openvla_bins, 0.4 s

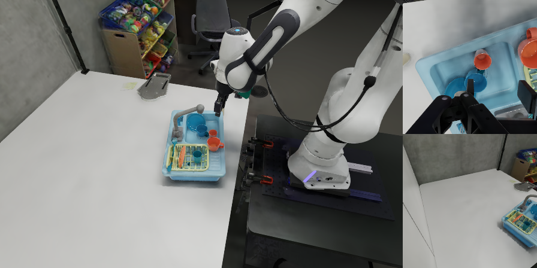R 80 -101 950, -8 64 77, -37 69 -62, 57. Camera 908, 0 -65 -76

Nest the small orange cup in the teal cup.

122 136 140 129 129 129 167
